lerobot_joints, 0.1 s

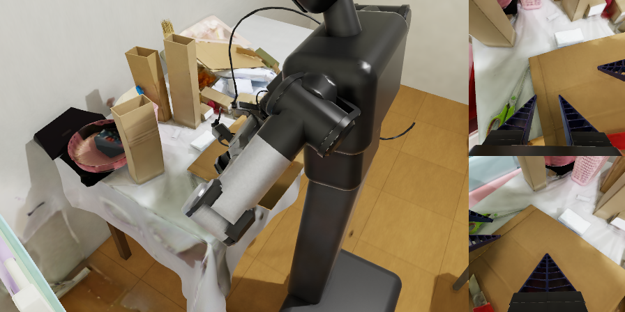R joints 0 -24 35 -134 -10 72 -84, 297 -39 67, 52 42 -74, 63 -78 0, 0. L joints -27 49 -67 -142 0 86 22, 272 95 72, 57 -18 -80, -31 -95 0, 47. Camera -185 788 928, 37 -61 -70, -86 -52 0
{"right_j1.pos": 0.1, "right_j2.pos": -24.2, "right_j3.pos": 35.4, "right_j4.pos": -134.4, "right_j5.pos": -9.9, "right_j6.pos": 71.8, "right_j7.pos": -84.1, "right_grip.pos": 0, "left_j1.pos": -26.8, "left_j2.pos": 48.9, "left_j3.pos": -67.2, "left_j4.pos": -142.1, "left_j5.pos": -0.3, "left_j6.pos": 86.0, "left_j7.pos": 21.9, "left_grip.pos": 46}

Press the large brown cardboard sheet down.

{"right_j1.pos": 0.6, "right_j2.pos": -23.1, "right_j3.pos": 36.9, "right_j4.pos": -132.8, "right_j5.pos": -8.1, "right_j6.pos": 70.5, "right_j7.pos": -84.0, "right_grip.pos": 0, "left_j1.pos": -26.3, "left_j2.pos": 47.4, "left_j3.pos": -66.8, "left_j4.pos": -141.4, "left_j5.pos": -1.4, "left_j6.pos": 88.1, "left_j7.pos": 20.3, "left_grip.pos": 46}
